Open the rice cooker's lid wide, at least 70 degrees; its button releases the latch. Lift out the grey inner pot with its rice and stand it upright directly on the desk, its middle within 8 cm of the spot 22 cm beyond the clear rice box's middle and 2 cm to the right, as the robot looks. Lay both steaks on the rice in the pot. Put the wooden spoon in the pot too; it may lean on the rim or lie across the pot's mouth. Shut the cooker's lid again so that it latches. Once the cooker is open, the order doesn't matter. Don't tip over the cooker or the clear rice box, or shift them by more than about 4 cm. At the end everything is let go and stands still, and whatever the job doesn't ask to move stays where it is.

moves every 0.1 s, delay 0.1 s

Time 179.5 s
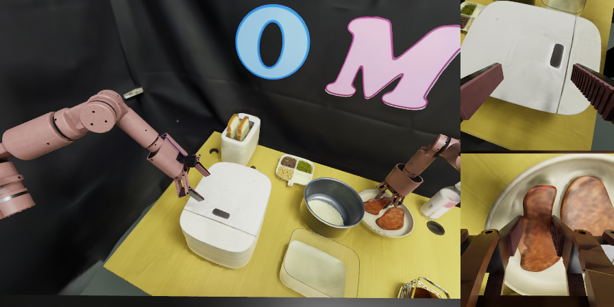C545 R654694373500600502533502406034e630580318 L483633347557582493487500401081e381581323 E500545

R500501500500500500466
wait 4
R500494500
R500489500
R500485500
R500486500
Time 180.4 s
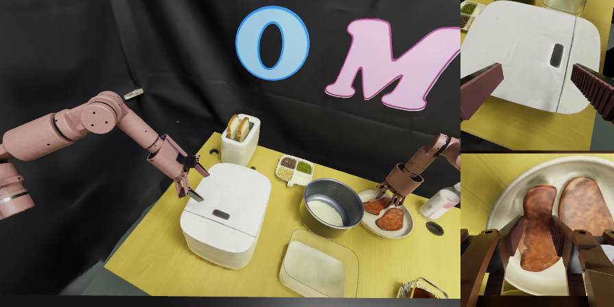C545 R654692372500600501534501406034e630579318 L483634347557582493488500401081e381581323 E500545

R499484499
R500485499 L500503499
R500485500e500488498 L500504499
R501485501 L500506500
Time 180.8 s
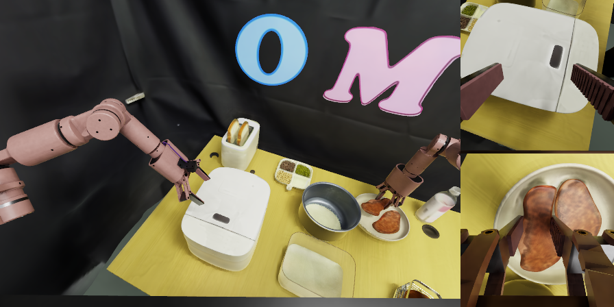C546 R652695370500600501533501406034e628582316 L481641345557582492487500401081e378585320 E500545

R501484499 L500504500
R499486500 L500505500
R499485499 L499503499
R500485499e488535486 L500504500
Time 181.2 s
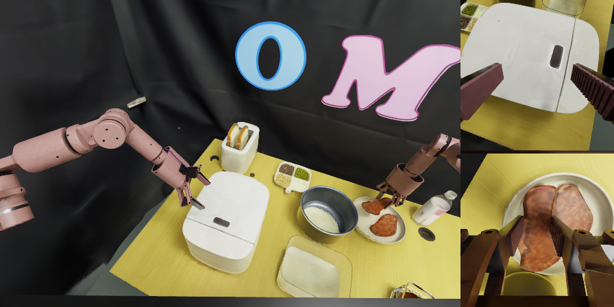C545 R653695369500600501533501406034e628584314 L482647345557582492487500401081e379589318 E500545

R501486500e487542484 L500507501e501507500
R499490497e493524490 L500508500
R500487500 L500504500
R500488500
